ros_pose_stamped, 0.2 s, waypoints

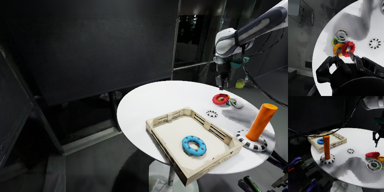R 633 -252 110, -21 -11 -97, -8 99 -10, 51. Camera 285 553 445, 77 -42 -48, -50 -87 -4
pose: {position: {x: 0.6333, y: -0.2519, z: 0.1097}, orientation: {x: 0.035, y: -0.992, z: 0.053, w: 0.109}}
gripper: {position: 0.0510}

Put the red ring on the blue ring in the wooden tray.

pose: {position: {x: 0.6414, y: -0.2492, z: 0.1058}, orientation: {x: 0.042, y: -0.992, z: 0.039, w: 0.113}}
